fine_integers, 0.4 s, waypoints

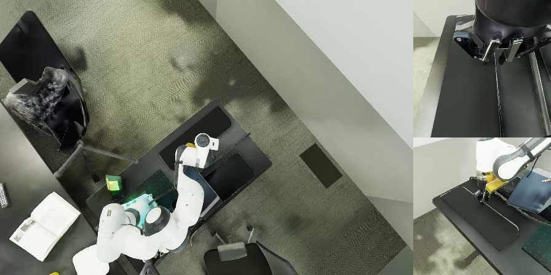R 603 81 39, 0 1 -100, 0 -100 -1, 37. Camera 532 -32 1442, 9 10 -99, 79 -62 1
60318,8124,3859,-31310,5,5,3656

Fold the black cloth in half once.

59945,8180,5426,-31382,-18,13,5618
